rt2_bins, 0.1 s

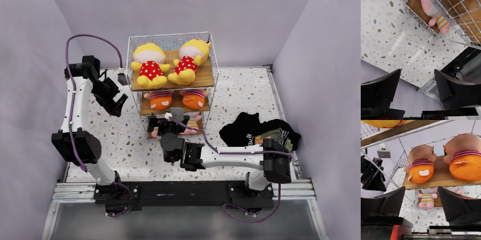R 236 70 307, 99 13 -2, 12 -96 -24, 87. L 316 298 239, 17 -32 -93, -75 -65 9, 88. Camera -150 6 980, 47 0 -88, -1 -100 -1

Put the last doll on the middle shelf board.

0 128 128 128 128 128 128 0 128 128 128 128 128 128 0
